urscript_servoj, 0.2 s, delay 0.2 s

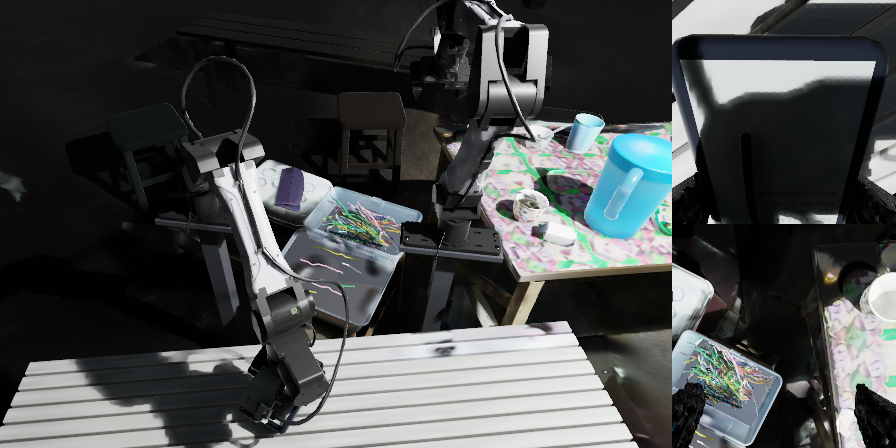R joints 11 70 66 -59 1 2, 283 -217 757, 45 7 -89, 14 -99 -1, 92. L joints -142 141 93 -46 -1 58, -324 11 463, 6 4 -100, 34 94 6, 74. Camera -716 -136 1229, 74 11 -67, 15 -99 0
servoj([0.1898, 1.2166, 1.1564, -1.0343, 0.0133, 0.0387]) # right
rq_move(5) # right
servoj([-2.4706, 2.4564, 1.6195, -0.8036, -0.0130, 1.0107]) # left
rq_move(54) # left

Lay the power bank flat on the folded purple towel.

servoj([-2.4716, 2.3931, 1.6528, -0.8458, -0.0089, 1.0101]) # left
rq_move(81) # left
